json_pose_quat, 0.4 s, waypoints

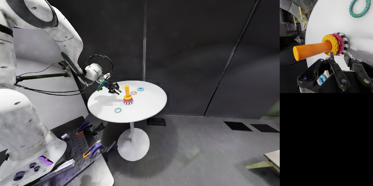R 533 161 111, 48 -57 -67, -42 51 -75, 30. Camera 192 -485 498, 61 63 -49, 72 -70 -1
{"arm": {"position": [0.533, 0.161, 0.111], "rotation": [0.142, -0.310, 0.858, -0.383], "gripper": 0.030}}

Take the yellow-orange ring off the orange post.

{"arm": {"position": [0.560, 0.126, 0.072], "rotation": [0.141, -0.310, 0.858, -0.383]}}
